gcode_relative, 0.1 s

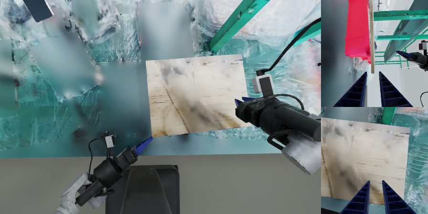R 378 -318 213, 45 13 -88, 26 -97 -1, 24. L 243 -33 68, 67 -75 0, 0 -1 100, 24. Camera 303 3 849, 8 -10 -99, 0 -100 10

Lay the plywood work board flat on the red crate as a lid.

T1 G91 G1 X0.0 Y0.0 Z0.0 A0.0 B0.0 C0.0 S25.6
T2 G91 G1 X-4.0 Y5.2 Z2.4 A0.0 B0.0 C0.0 S25.6
